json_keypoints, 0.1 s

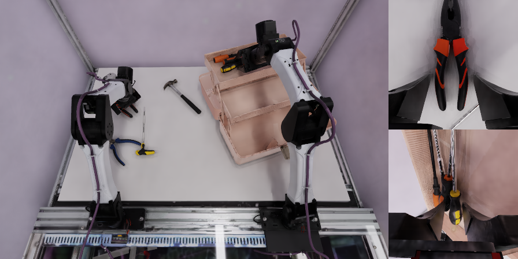R 569 -155 214, 63 16 -76, -70 -30 -65, 35. L 502 360 18, 39 43 -81, 74 -67 0, 83. Camera -126 11 858, 51 2 -86, 1 -100 -2
{"right": {"points": [493.4, -174.3, 305.1, 588.6, -147.0, 232.0, 549.9, -163.8, 196.2]}, "left": {"points": [455.0, 307.8, 115.1, 540.4, 325.4, 17.9, 464.0, 394.3, 17.7]}}

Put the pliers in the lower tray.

{"right": {"points": [484.4, -176.1, 326.5, 583.6, -147.9, 259.0, 546.2, -164.6, 220.4]}, "left": {"points": [454.9, 307.8, 115.1, 524.7, 339.4, 17.9, 479.6, 380.2, 17.7]}}
